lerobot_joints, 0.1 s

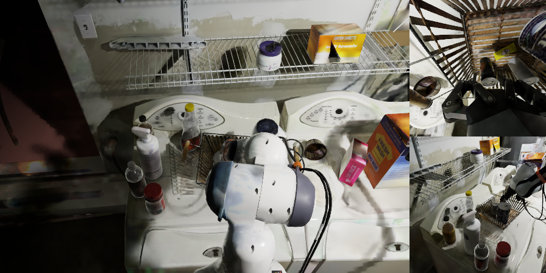R joints 1 0 -20 -144 3 168 -4, 532 -179 69, 39 -12 -92, 29 96 0, 64. Camera -237 114 1102, 65 -6 -76, -9 -100 1
{"j1.pos": 1.2, "j2.pos": 0.1, "j3.pos": -19.6, "j4.pos": -143.9, "j5.pos": 3.2, "j6.pos": 167.9, "j7.pos": -3.7, "grip.pos": 73}

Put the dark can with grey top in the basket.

{"j1.pos": 1.0, "j2.pos": -2.3, "j3.pos": -19.9, "j4.pos": -143.3, "j5.pos": 0.0, "j6.pos": 165.0, "j7.pos": -1.2, "grip.pos": 73}
